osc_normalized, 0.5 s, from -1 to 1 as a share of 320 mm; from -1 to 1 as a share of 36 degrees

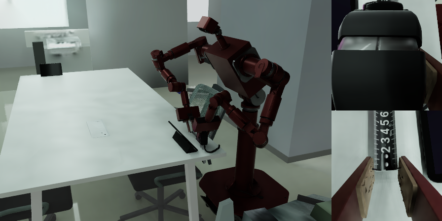R 258 2 40, 1 56 -83, 100 -3 0, 21. L 264 166 72, -3 -49 -87, -100 7 0, 43. Camera 1042 1675 839, -32 -88 -34, -94 34 0

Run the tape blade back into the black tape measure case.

[0.000, 0.044, -0.001, 0.000, 0.000, 0.000, 1.00, 0.000, -0.058, 0.000, 0.000, 0.000, 0.000, 1.00]
